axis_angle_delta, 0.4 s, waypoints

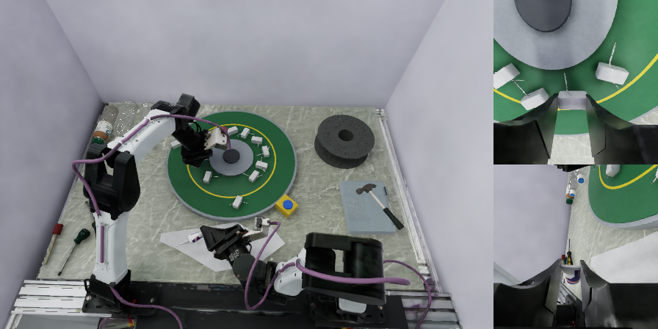R 169 71 115, 84 53 -9, 12 -35 -93, 26. L 428 134 70, 5 -40 -92, -100 -7 -2, 38. Camera -104 -44 867, 54 2 -84, 3 -100 0

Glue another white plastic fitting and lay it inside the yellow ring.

right position: 0.0 0.0 0.0; rotation: 0.02 -0.13 -0.99 0.1; gripper: 2.0
left position: -0.5 0.0 -1.9; rotation: -0.42 0.90 -0.04 3.2; gripper: 0.0
